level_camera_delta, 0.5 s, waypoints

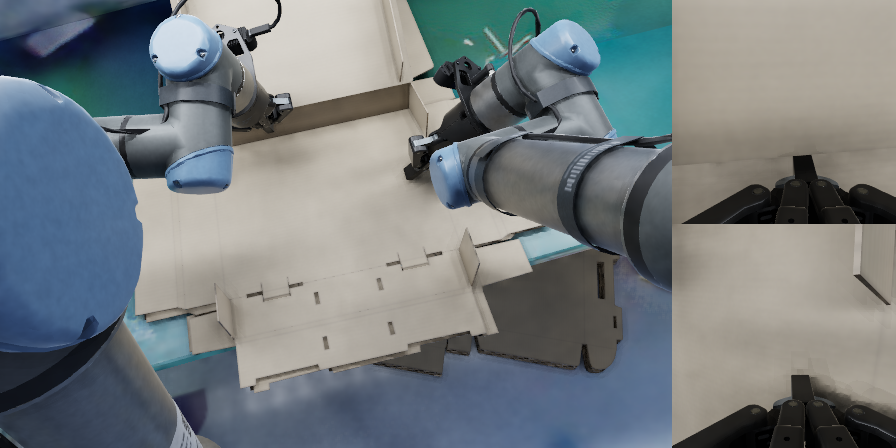R 65 726 468, -59 81 -1, 78 57 26, 0. L -174 692 552, 10 92 37, 98 -16 14, 0. Camera 752, -7 89 46, 100 8 0

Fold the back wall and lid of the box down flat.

R500500500 L494504528500500500501
